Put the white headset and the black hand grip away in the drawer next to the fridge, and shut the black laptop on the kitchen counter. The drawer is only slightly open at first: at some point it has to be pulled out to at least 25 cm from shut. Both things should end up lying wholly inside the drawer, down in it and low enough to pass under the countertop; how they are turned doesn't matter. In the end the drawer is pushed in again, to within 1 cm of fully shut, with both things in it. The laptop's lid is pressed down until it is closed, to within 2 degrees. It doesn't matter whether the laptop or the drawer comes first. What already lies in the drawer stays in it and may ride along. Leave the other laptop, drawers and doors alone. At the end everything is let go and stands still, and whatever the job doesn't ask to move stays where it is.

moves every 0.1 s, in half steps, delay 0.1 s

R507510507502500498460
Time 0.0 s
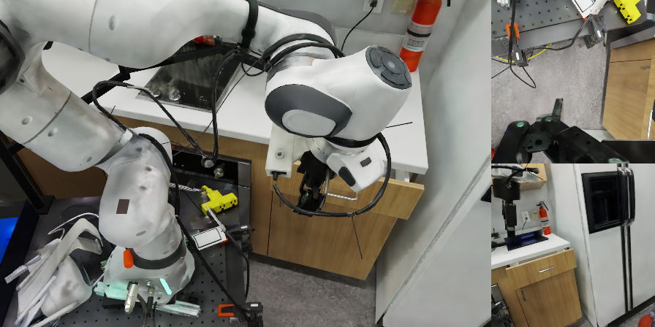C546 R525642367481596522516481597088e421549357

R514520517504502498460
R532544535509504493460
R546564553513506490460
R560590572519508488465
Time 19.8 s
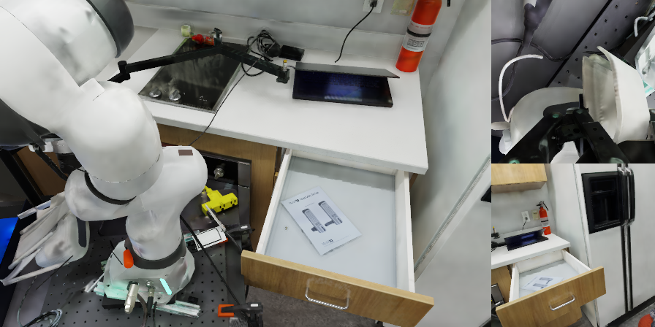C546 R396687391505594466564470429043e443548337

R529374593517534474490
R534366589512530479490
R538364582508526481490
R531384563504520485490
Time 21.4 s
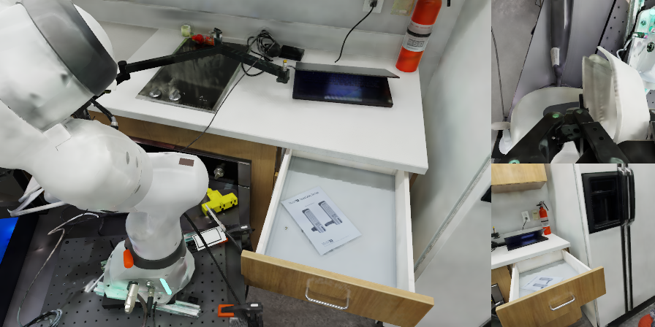C546 R403658413514595474541470414043e438552328

R500504500
R500504500
R500504500
R515504504498506502490
R529506511498512502490
R565506523496528504490
R594506534497542506490
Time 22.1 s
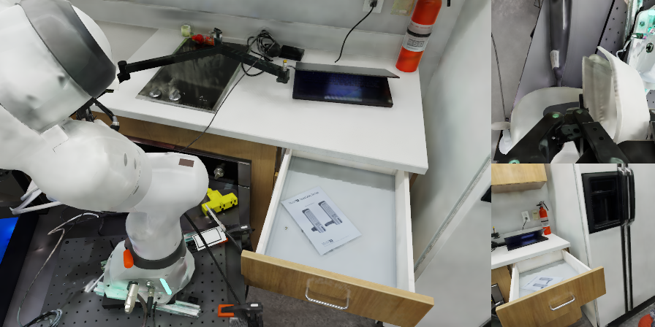C546 R405658414513595473538470413043e438552328

R630506546495558511490
R651506551495568513490
R666506542495576513490
R668506529496580515490
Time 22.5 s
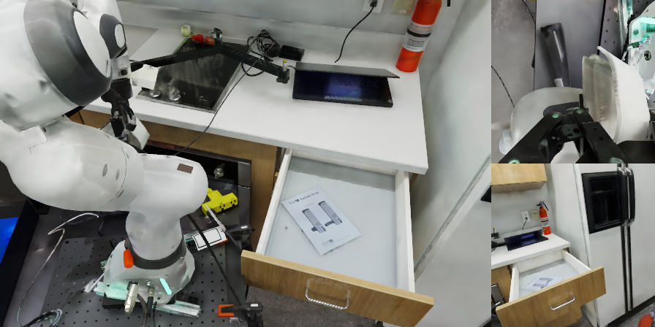C546 R428658422499595469508469405043e435551332

R664508510498582514490
R660510494498584514490
R657512478500584516490
R653512467502584516490
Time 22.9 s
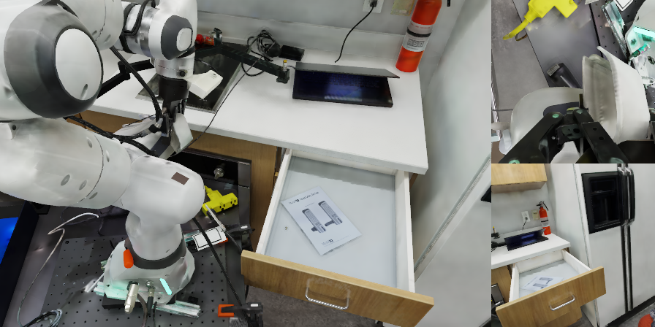C546 R451657423481594472475468409043e433550335

R654512458502584516490
R654512454504584516490
R656514452504584514490
R662514453504584514490
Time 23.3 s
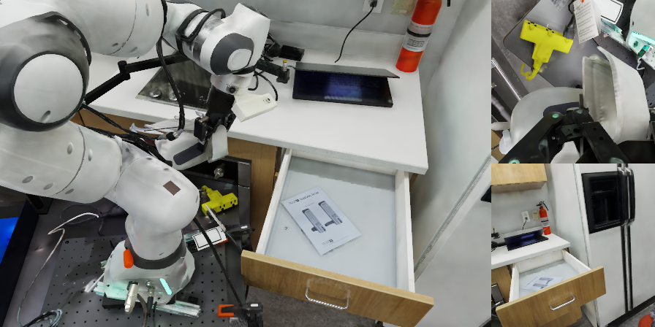C546 R478658415463592488437466430043e432549339

R668514455503580512490
R672516454503578512490
R675518450503574512490
R677522446503572512490
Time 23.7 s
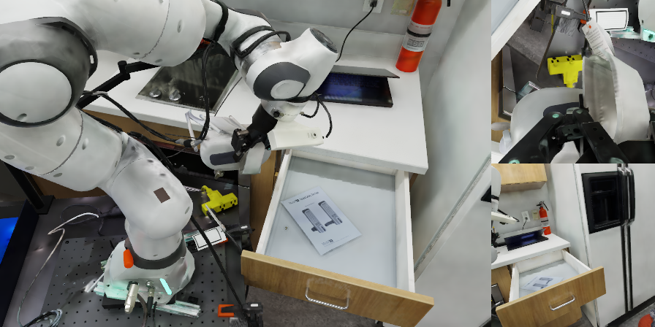C546 R499657406457590506418464456043e436547344

R677526444505566509490
R675528446507564509490
R662534453507558509490
R652542459509552507490
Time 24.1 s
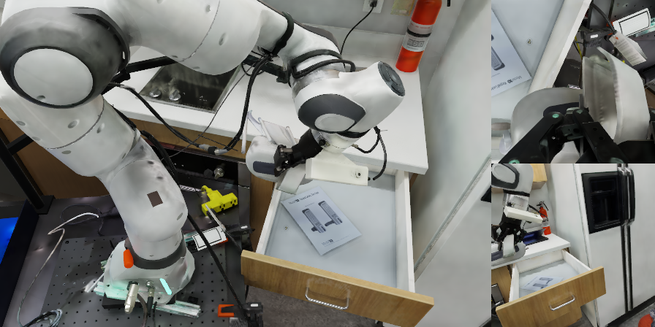C546 R527659393459588525409461488043e450545352

R631570469507542505490
R616596477507534505490
R583628491504522504490
R556650498504514502490
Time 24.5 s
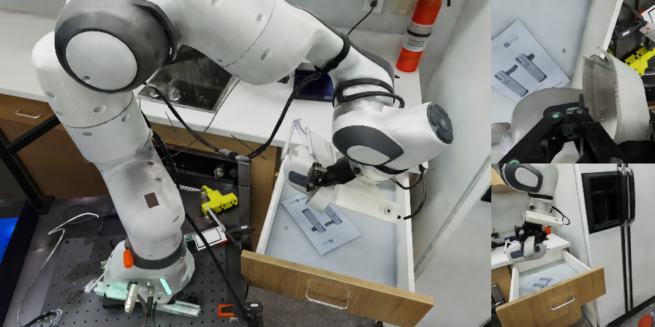C546 R542665387464586535409459505043e463546358

R533664506502506502490
R519668508
R513664509
R511660509
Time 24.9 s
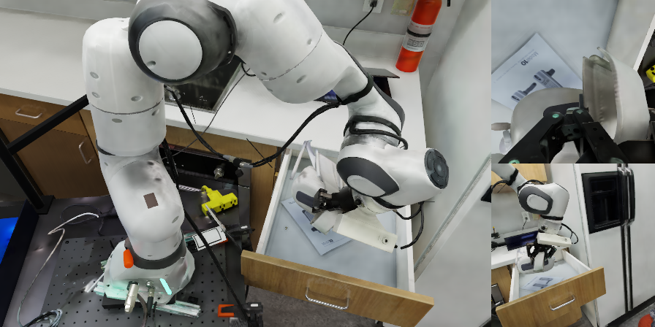C546 R546689386464585538410458509043e481552367

R509636509
R509614505
R508586503
R508566503
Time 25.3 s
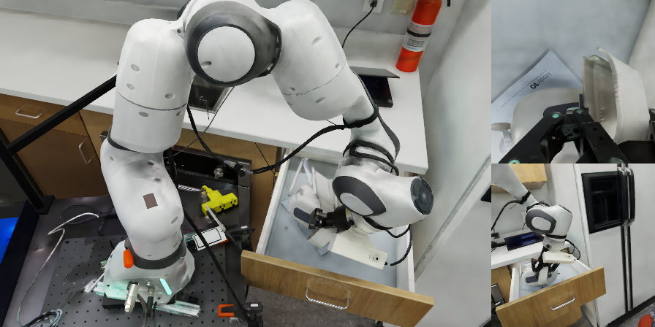C546 R546704387463585537410457509043e491558373

R506546503
R504530504e518512498
R500522504e511506495
R498520504
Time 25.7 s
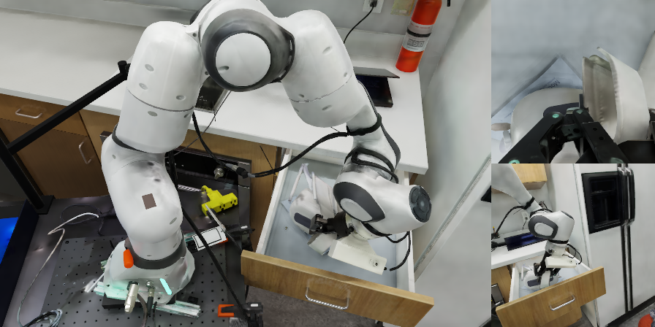C546 R548708387463585537410457508043e495561375

R496518502
R494518503
R494518503
R494516501
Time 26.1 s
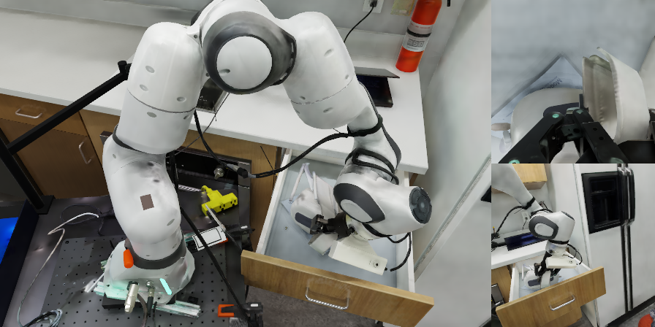C546 R548709387464585538410458508043e496561374

R492516501
R492514501
R494512501
R496508500
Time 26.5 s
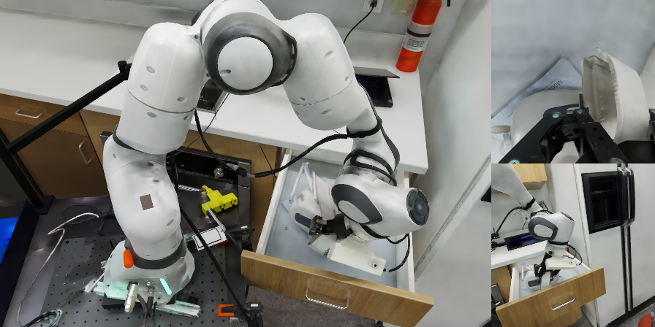C546 R548710387464585538409459508043e496561374

R496506500
hold
hold
hold
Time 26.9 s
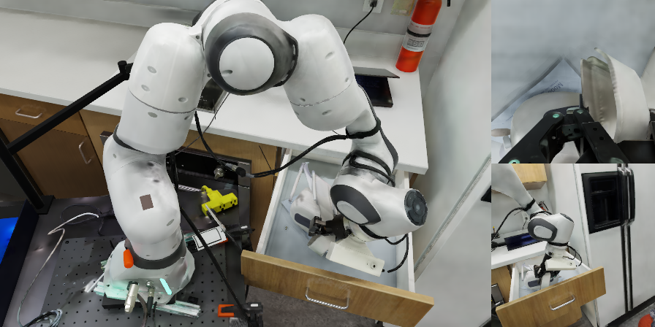C546 R547711387465585538409459508043e496562374

hold
R503488494500500500527
R509476487500500500527
R521448473500500500527
R531418458500500500520
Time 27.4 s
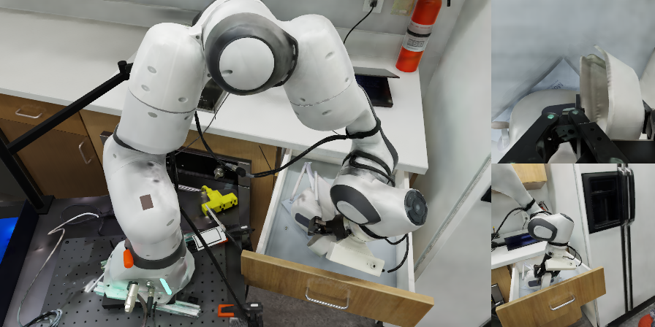C546 R548710387465586538409459508055e496561374

R529396452498496500510
R519382454498492502500
R489384475494484503500
R463394496492476503500
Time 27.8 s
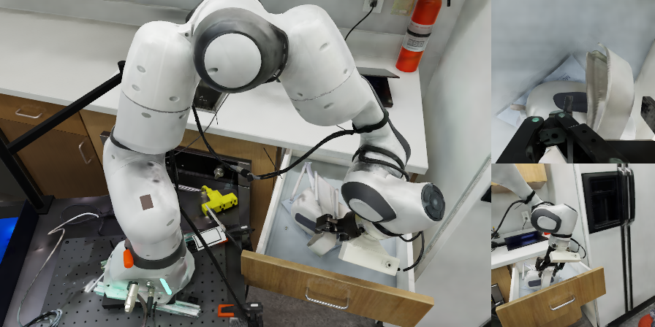C546 R553701382466587537408461506070e492558372

R430400520488464503500
R404402539484454502500
R375400554482442498500
R358396564479432494500
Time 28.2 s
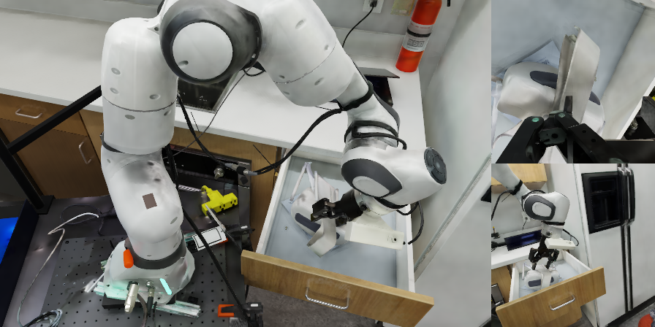C546 R544689388459588523409462486070e480552369

R348404564481426490500
R348414560482424486500
R351432549484424482500
R356448543486424479500
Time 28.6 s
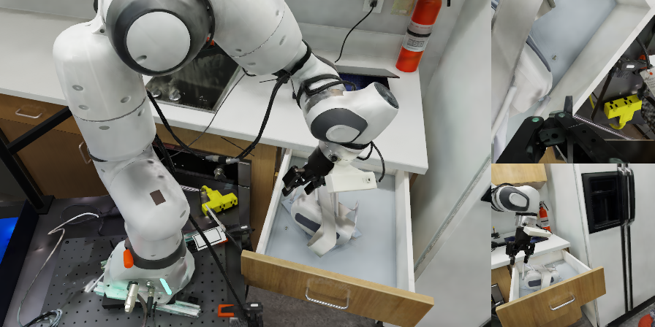C546 R524679402460592499419464453070e463546364

R361462538487424475500
R371472535489424473500
R379480536491424471500
R386484539492424469500
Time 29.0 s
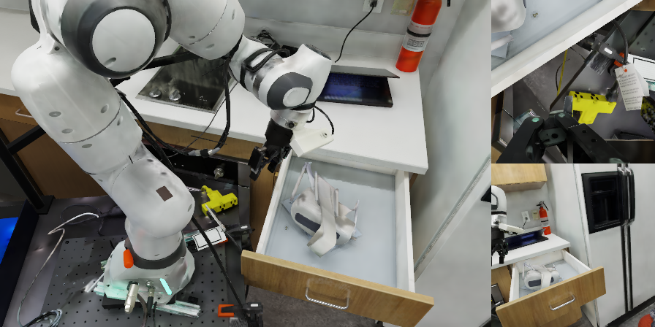C546 R505676411471594483438467429070e450545359

R390486541494424468500
R392486544494424468500
R390490543494424468500
R386492543496424468500
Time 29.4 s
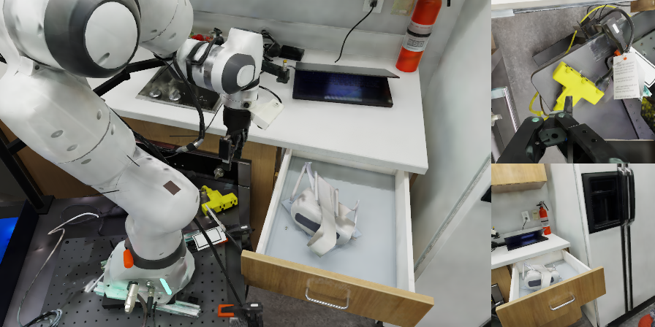C546 R486676421491596472468471410070e442545354

R375504534498428468500
R366512527501434470500
R362524512503444473500
R359532502503452477500
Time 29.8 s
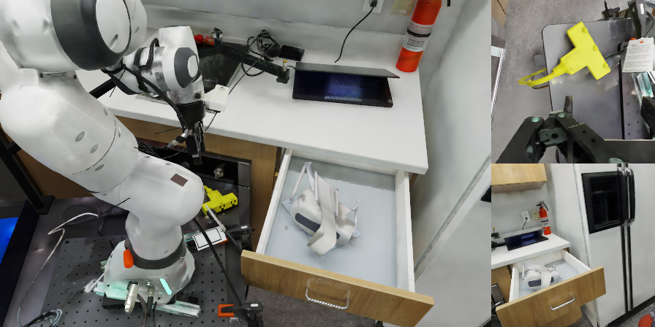C546 R463679428513595472501471404070e437546351

R358542492506462483500
R354550488505470487500
R349556485505476491500
R347560485503478492500
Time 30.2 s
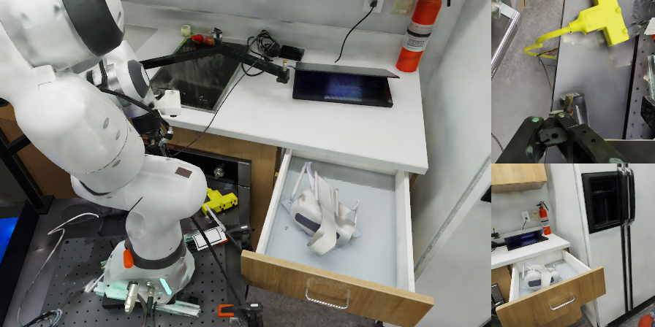C546 R440686427528594479522473406070e435546351

R358556488503482494500
R369550495502484496500
R400536503502488496500
R425526511500492496500
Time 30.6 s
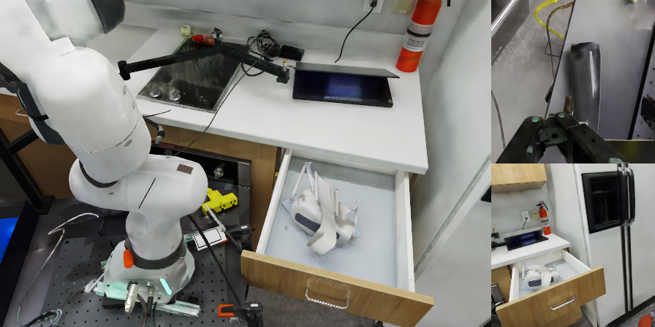C546 R419694422533593485532474409070e434546360

R457514515
R480504518
R496498519
R504494520504502496500
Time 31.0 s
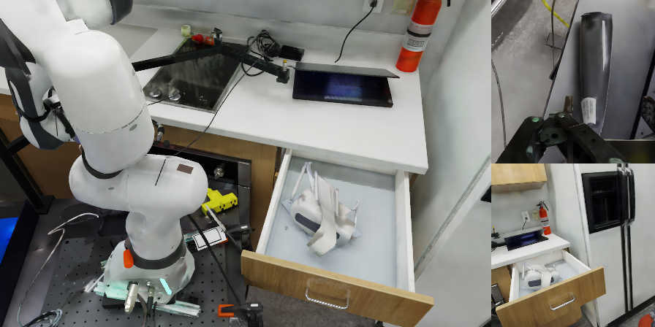C546 R410698421532593484536473411070e435546369

R508492521506502495500
R510490521505502493500
R510492519504502496500
R510494513
